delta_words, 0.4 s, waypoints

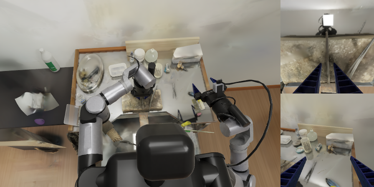R 326 861 458, -32 23 92, 94 -1 33, 103. L 9 1025 435, 0 100 5, 100 0 8, 29. Camera 1067, 0 91 41, 100 0 0

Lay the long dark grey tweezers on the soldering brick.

L right 2 up 18 tipaway 0 open 1
